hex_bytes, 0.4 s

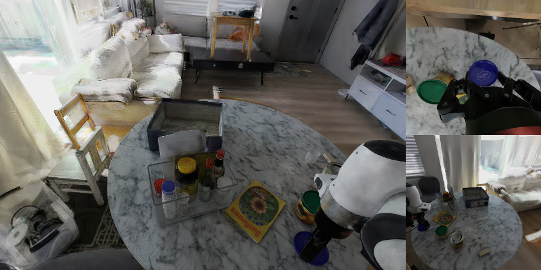R 326 537 219, 1 100 -5, -77 -2 -64, 82. Camera 600, 4 63 78, 100 -7 0

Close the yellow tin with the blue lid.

75755E72E7E984895E87A
